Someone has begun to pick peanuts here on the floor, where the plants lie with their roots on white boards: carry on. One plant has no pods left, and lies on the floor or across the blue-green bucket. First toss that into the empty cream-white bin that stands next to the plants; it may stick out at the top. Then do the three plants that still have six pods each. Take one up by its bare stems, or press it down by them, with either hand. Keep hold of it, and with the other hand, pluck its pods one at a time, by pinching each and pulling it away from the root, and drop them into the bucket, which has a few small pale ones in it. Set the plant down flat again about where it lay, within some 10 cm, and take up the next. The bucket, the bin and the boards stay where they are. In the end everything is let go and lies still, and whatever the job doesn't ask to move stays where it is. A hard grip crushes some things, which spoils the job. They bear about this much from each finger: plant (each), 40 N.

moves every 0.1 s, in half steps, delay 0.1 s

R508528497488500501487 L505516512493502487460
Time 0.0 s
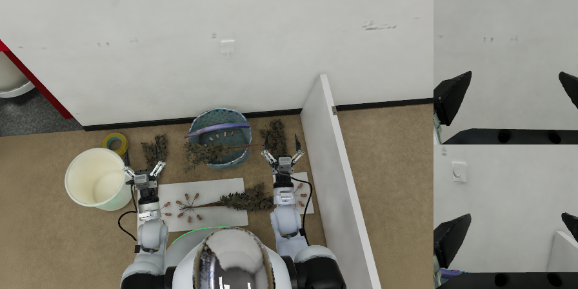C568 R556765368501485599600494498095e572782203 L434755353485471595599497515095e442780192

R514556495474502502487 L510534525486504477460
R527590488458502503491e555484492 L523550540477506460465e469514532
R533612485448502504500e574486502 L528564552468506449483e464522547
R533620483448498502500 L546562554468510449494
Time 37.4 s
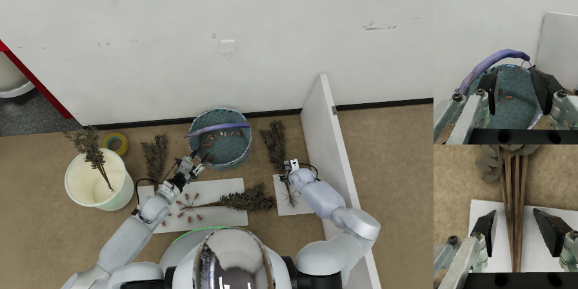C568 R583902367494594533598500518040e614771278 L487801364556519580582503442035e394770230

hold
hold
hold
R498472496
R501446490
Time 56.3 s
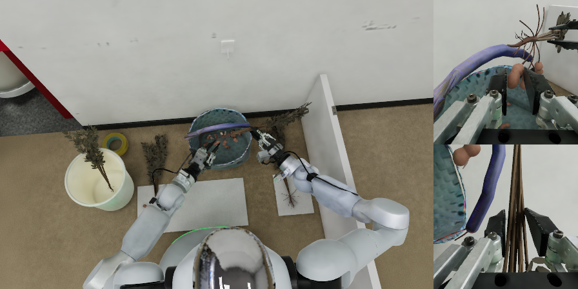C568 R533810392434502575513402514021e629750283 L499811377557519580581503442018e409783240

L473510490
L471510488
L473508516
L475508542
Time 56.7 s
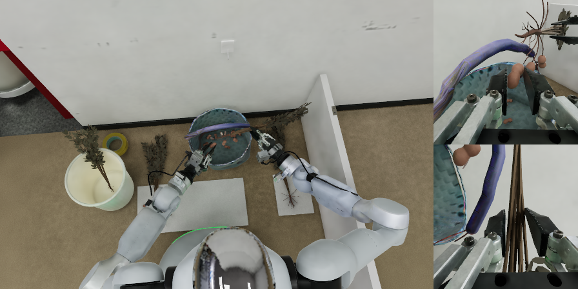C568 R533810392433502575513402514021e629750283 L494813376557519580581503441018e407781239

L481504539500498500514
L493504517500498500513
L502506502500500498511
hold
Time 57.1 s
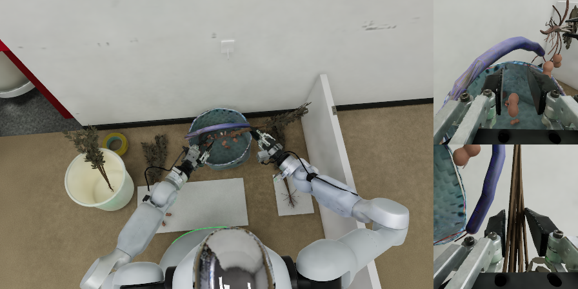C568 R533810392433502575513402514021e629750283 L492814381556519580581503442028e407781242

hold
hold
hold
hold
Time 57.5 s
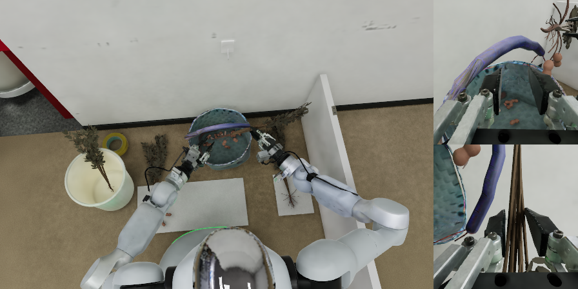C568 R533810392433502575513402514021e629750283 L492815381557519580581503442029e408782241

L523506488500500500507
L546512476500500502507
L568518475498502500505
L573520488
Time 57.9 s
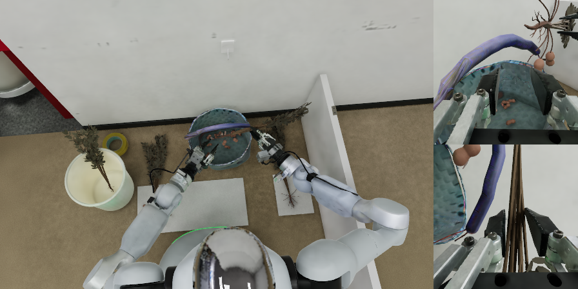C568 R533810392433502575513402514021e629750283 L499816378556519580581503442035e411784242

L553518512
L536514529
L512506523502500502465
L503502508502500502465
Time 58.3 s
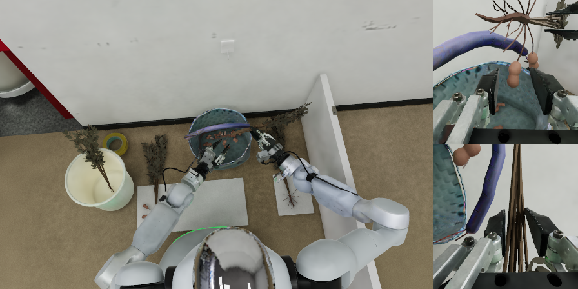C568 R533810392433502575513402514021e629750283 L508819381557519580581503442025e416787245

L498504500500500502475
L500502500500500500488
L500502500500500500488
L498502500500500500488
L496512498
L492522495
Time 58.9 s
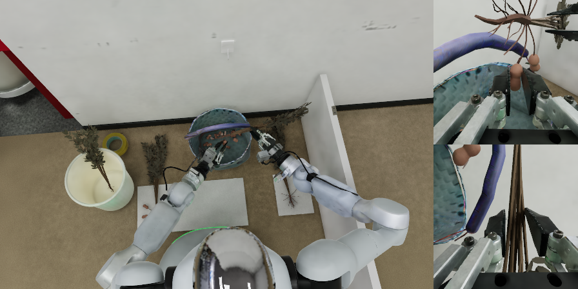C568 R533810392433502575513402514021e629750283 L508819381557518580581503442013e417787245

L489530493
L487536491
L462516497
L438498503
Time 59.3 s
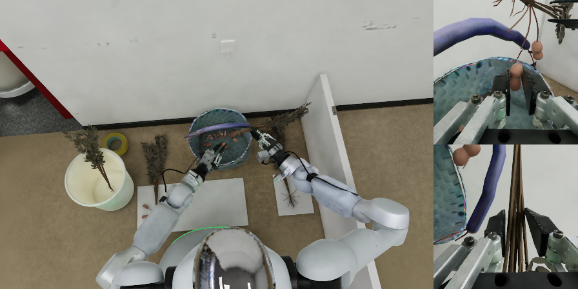C568 R533810392433502575513402514021e629750283 L505824380558519580581502441013e416786245

L431488509
L447486506
L476496502500500500518
L490504501500498500518
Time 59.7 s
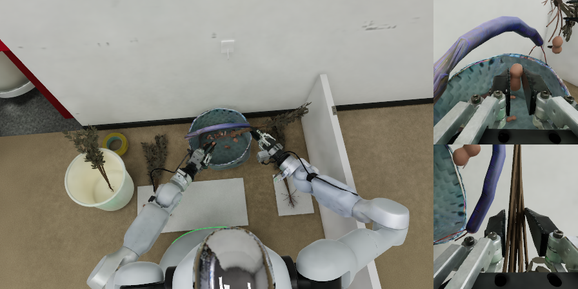C568 R533810392433502575513402514021e629750283 L494822381557519580581503442014e411784243

L498504500500500500515
L500502498500500500505
Le506504494
hold
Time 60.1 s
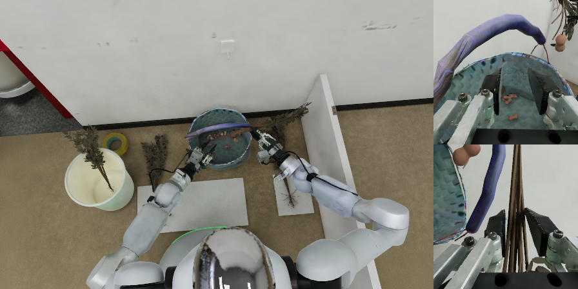C568 R533810392433502575513402514021e629750283 L494823381557519580581503442029e411784243

hold
hold
L524494496500500500507
L547490494500500500507
